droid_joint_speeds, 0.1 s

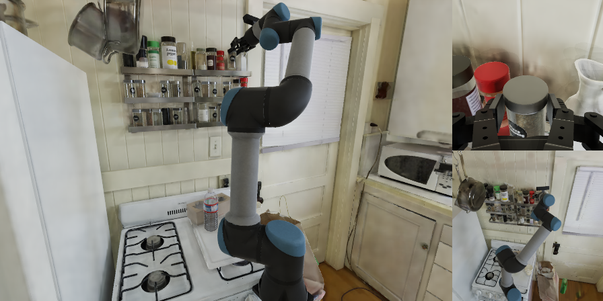R joints -236 -85 41 -93 -32 -39, 560 -208 872, 92 16 -36, 17 -99 0, 41. Camera -389 467 639, 81 -53 -23, -55 -84 -1

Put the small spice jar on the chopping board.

[-0.36, -0.25, 0.15, 0.58, 0.25, -0.54, 0.99]
